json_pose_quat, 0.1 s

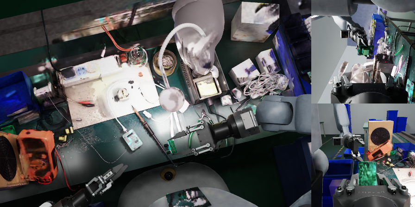R 226 -23 161, -6 95 -30, 100 6 -1, 41. L 206 131 156, 42 -91 3, -7 -7 -100, 69. Camera 183 39 1108, 19 -5 -98, -24 -97 0
{"right": {"position": [0.226, -0.023, 0.161], "rotation": [0.433, -0.555, -0.584, -0.404], "gripper": 0.041}, "left": {"position": [0.206, 0.131, 0.156], "rotation": [0.121, -0.181, 0.671, -0.709], "gripper": 0.069}}

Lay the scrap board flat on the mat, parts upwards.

{"right": {"position": [0.225, 0.002, 0.163], "rotation": [0.453, -0.535, -0.580, -0.414], "gripper": 0.000}, "left": {"position": [0.208, 0.110, 0.158], "rotation": [0.116, -0.153, 0.655, -0.731], "gripper": 0.075}}
